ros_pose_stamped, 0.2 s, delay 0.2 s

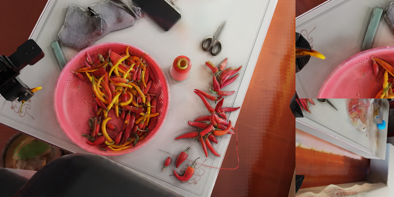R 465 -344 198, 77 22 -59, 26 -97 -2, 94. L 192 403 90, 0 -1 -100, -45 -89 1, 8. Camera 155 2 967, 17 7 -98, 37 -93 0
right_pose: {position: {x: 0.4645, y: -0.3435, z: 0.1979}, orientation: {x: -0.886, y: -0.114, z: -0.445, w: 0.066}}
right_gripper: {position: 0.0944}
left_pose: {position: {x: 0.1916, y: 0.4033, z: 0.0898}, orientation: {x: 0.973, y: -0.232, z: 0.001, w: 0.005}}
left_gripper: {position: 0.0079}

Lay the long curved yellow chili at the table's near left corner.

left_pose: {position: {x: 0.1850, y: 0.4619, z: 0.0378}, orientation: {x: 0.984, y: -0.176, z: -0.003, w: 0.002}}
left_gripper: {position: 0.0044}
